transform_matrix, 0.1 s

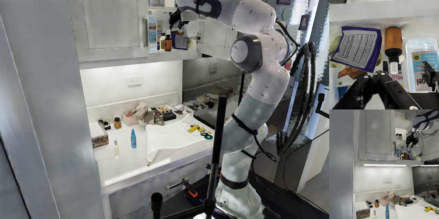R 573 -133 678, 72 -17 -67, 22 97 0, 54. Camera -361 667 678, 73 -56 -39, -61 -79 0
matrix: -0.654 0.224 0.722 0.573 0.149 0.975 -0.168 -0.133 -0.741 -0.002 -0.671 0.678; gripper: 0.054

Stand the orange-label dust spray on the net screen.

matrix: -0.663 0.224 0.714 0.581 0.149 0.974 -0.168 -0.136 -0.734 -0.006 -0.679 0.674; gripper: 0.053
